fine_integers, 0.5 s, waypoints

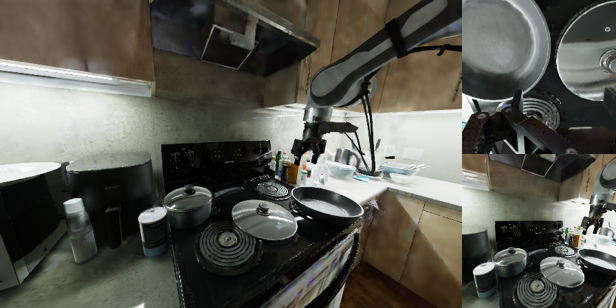R 518 -39 228, 10 0 -100, 8 100 1, 88. Camera 164 464 377, 89 -42 -20, -42 -91 2
51812,-3926,22807,1257,30431,59,8760

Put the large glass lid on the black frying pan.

56609,11768,10015,797,31624,609,8760
